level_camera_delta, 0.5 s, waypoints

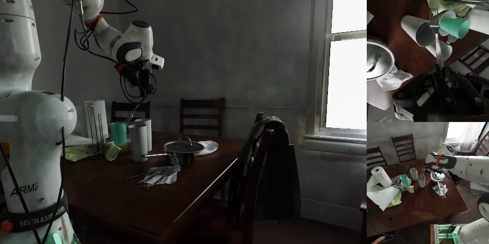R -191 98 1152, -14 81 57, -62 -52 59, 18. Camera 430, -1 20 98, 100 5 0

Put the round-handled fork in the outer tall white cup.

R475458571508478470482
